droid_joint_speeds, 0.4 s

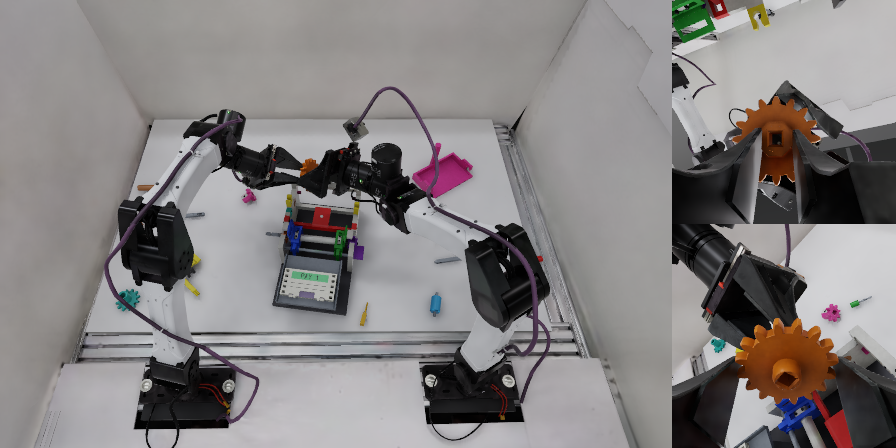R joints 29 99 67 25 -30 29, 395 32 240, 50 86 -11, 70 -48 -53, 74. L joints -13 118 108 -61 54 -92, 402 57 230, 2 -83 -55, 94 -18 30, 26. Camera -170 -14 946, 53 -1 -85, -1 -100 0

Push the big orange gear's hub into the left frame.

[0.00, 0.00, 0.00, 0.00, 0.00, 0.00, 0.09, 0.00, 0.00, -0.01, -0.01, 0.00, 0.00, 1.00]
